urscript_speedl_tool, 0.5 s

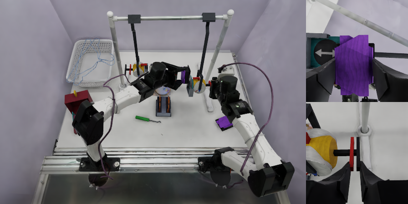R 299 729 499, 1 47 88, 100 -2 0, 17. L 143 678 540, 66 36 66, 3 -89 46, 62. Camera 956, 0 87 50, 100 0 0

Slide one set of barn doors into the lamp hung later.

speedl(in_tool([0.000, 0.000, 0.000, 0.00, 0.00, 0.00]), a=5) # right
rq_move(255) # right
speedl(in_tool([0.004, -0.023, 0.017, 0.01, 0.01, 0.00]), a=5) # left
rq_move(192) # left
